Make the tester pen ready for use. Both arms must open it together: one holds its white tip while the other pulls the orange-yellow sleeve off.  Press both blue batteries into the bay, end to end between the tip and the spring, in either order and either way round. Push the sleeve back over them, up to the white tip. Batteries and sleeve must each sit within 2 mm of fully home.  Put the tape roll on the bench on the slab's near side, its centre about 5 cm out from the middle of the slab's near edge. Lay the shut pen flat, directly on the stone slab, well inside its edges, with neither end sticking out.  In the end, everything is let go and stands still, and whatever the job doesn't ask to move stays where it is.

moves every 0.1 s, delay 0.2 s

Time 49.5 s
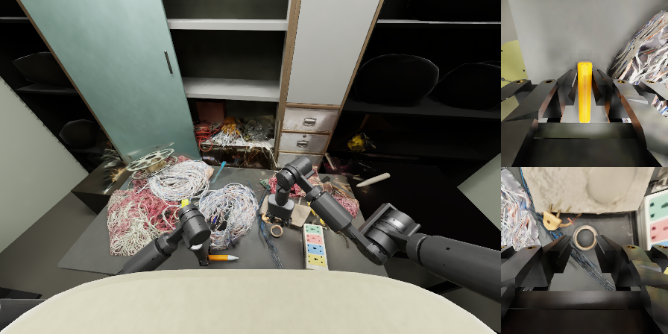C544 R532679347506599515591500459034e580611293 L457698316501600499501501600021e411634269 E500543

hold
R499501499500501500500e499500500
R495502498500503501500e499500499
R489503496500506503500e498501499
R484505493500509505500e498502498
R479507491500511506500e497502497
R475508489499513507500e496502497
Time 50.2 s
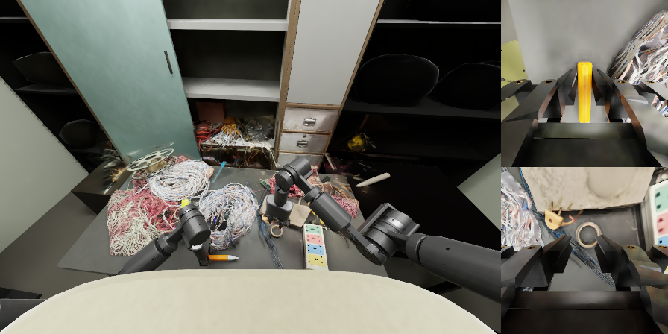C544 R529680346504599515586504450034e579611292 L457698316501600499501501600021e411634269 E500543

R472508486498515508500e495502496
R470508484497517509500e496503496
R468508483497518509500e495503495
R467508482496519509500e495503495
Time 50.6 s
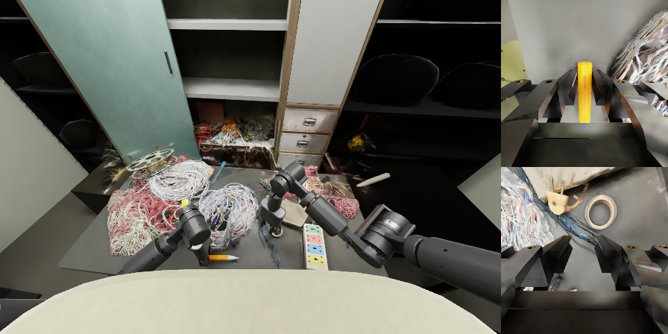C544 R517683340495599512571512431034e578612291 L457698316501600499501501600021e411634269 E500543

R466507480495519510500e495503495
R466506479494520510500e496503495
R467506478493520509500e495502495
R469505478493519508500e495502495
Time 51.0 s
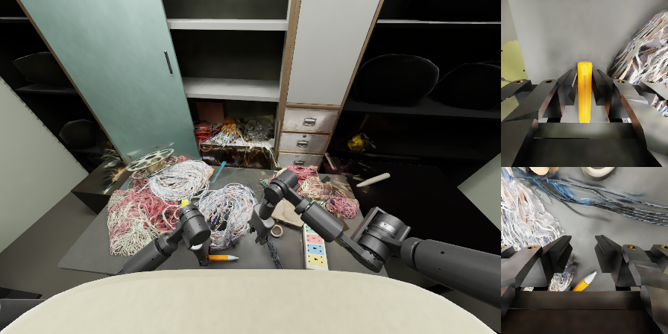C544 R503686332484598509544515412034e576613289 L457698316501600499501501600021e411634269 E500543

R471504479493518507500e496502496
R474503481493517507500e496502496
R477502483493515506500e497502496
R480502485494513505500e496501497
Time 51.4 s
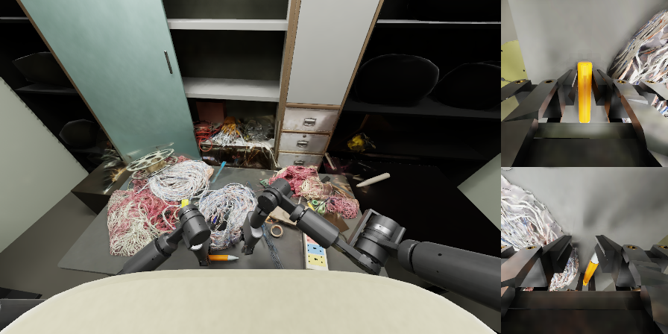C544 R491688324474597504516508402034e574614287 L457698316501600499501501600021e411634269 E500543

R483501487495510504500e497501497
R489501490496507503500e498501498
R494500494498504501500e499500499
R498500498e499500500
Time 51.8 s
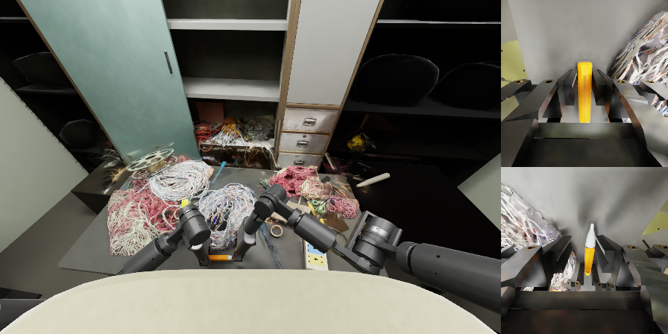C544 R484689318469595501500501400034e573615286 L457698316501600499501501600021e411634269 E500543

hold
hold
hold
hold
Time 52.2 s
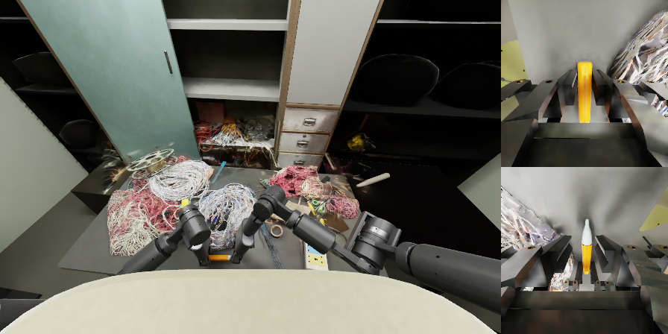C544 R483689317469595501499500400034e572615286 L457698316501600499501501600021e411634269 E500543

R499503499
R498505498
R497505498
R498505498
R498505498
R499505498
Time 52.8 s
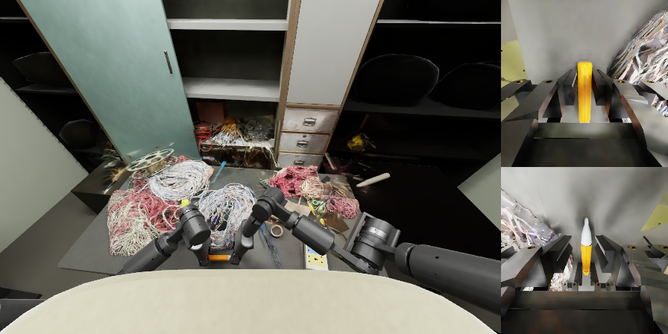C544 R482691317469595501498500400034e572615285 L457698316501600499501501600021e411634269 E500543

R499503498
R499503499
R499504499
R499504499e503498503
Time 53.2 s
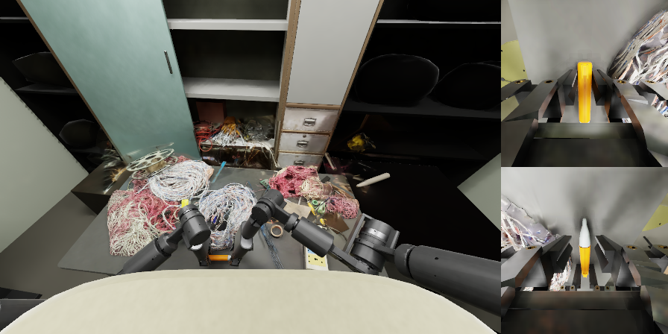C544 R482692316469595501498500400034e572615285 L457698316501600499501501600021e411634269 E500543

R500503500e503498504
R500502501
R500504499
R499504499
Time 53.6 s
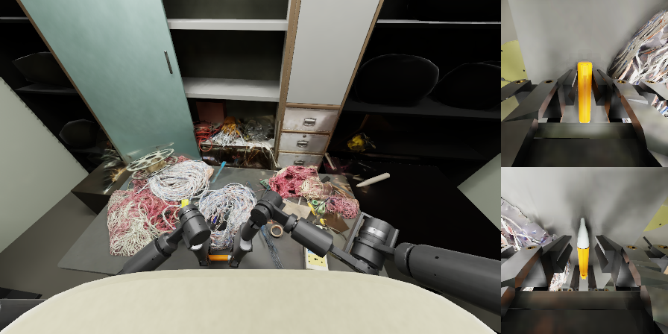C544 R481694316469595501499501400034e572615285 L457698316501600499501501600021e411634269 E500543

R499504499
R499503500
R500503500
R500503499
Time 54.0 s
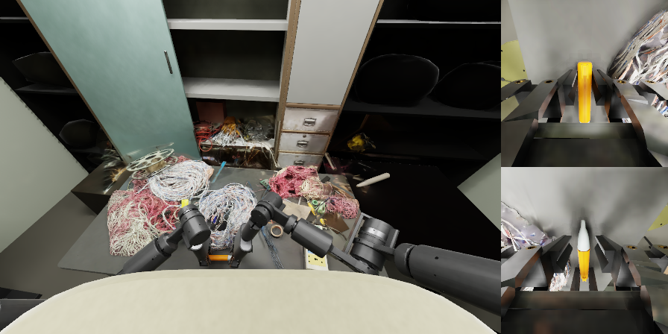C544 R481695316469595501498500400034e572615285 L457698316501600499501501600021e411634269 E500543

hold
hold
hold
hold
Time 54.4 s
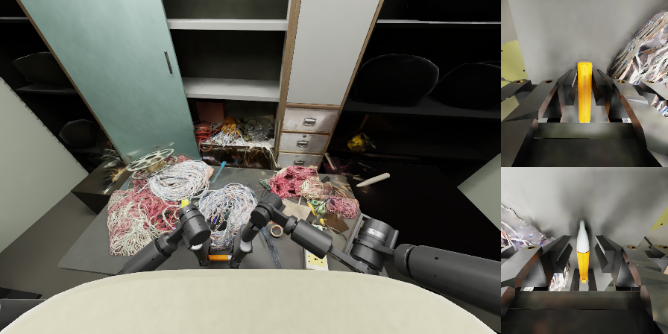C544 R481696316469595501498500400034e572616284 L457698316501600499501501600021e411634269 E500543

R501501501500501500500
R501502501
R501503501
R501503501
R502503500
R502503500
R502503500
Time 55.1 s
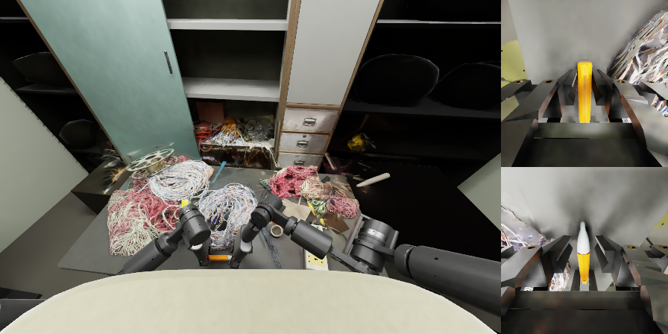C544 R482697316469595501497500400034e572616284 L457698316501600499501501600021e411634269 E500543

R501503501
R501502501500500500465
R501500500500500500465
R500500500500500500476
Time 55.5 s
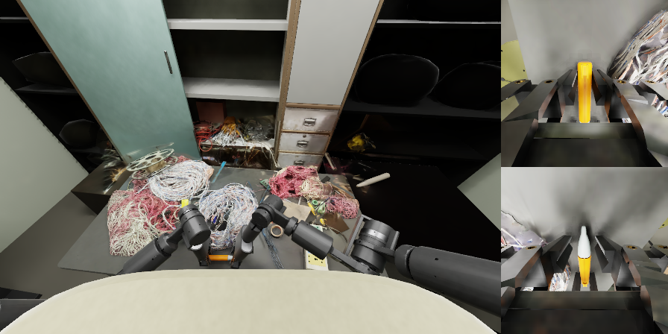C544 R482698316469595501498500400024e572616284 L457698316501600499501501600021e411634269 E500543

R500500500500500500483
R500500500500500500483
R500500500500500500483
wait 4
L495499500500500500490
L490498501
L488498501
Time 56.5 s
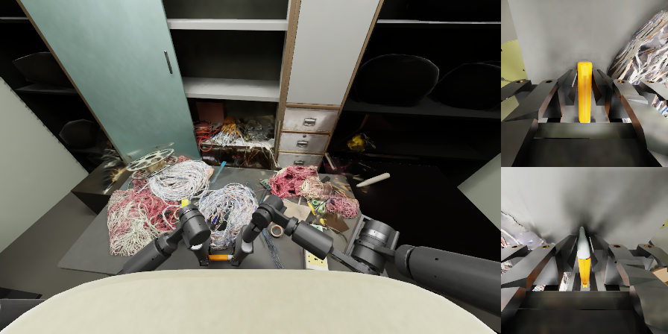C544 R482698316469595501498500400018e572616284 L457698316501600499501501600021e410634269 E500543

L488499501
L487499500
L486499500
L485500500
